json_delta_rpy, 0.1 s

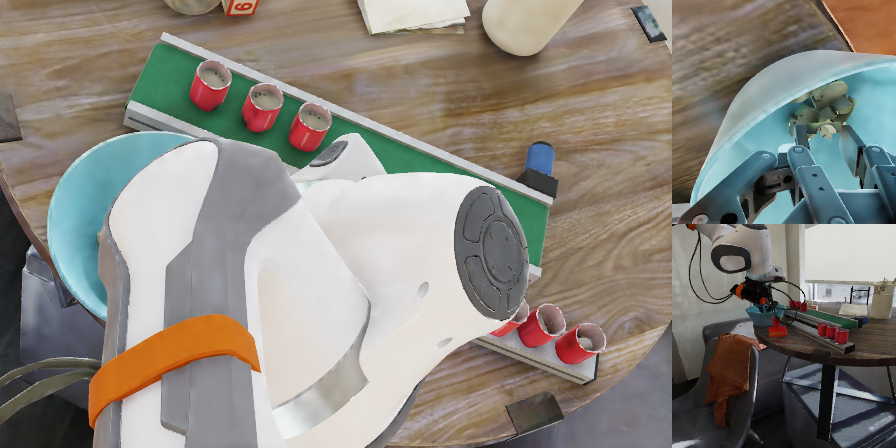R 591 -116 41, 36 34 -87, -10 94 32, 31. Camera 298 0 711, 40 -34 -85, -14 -94 31

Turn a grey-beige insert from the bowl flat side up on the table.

{}
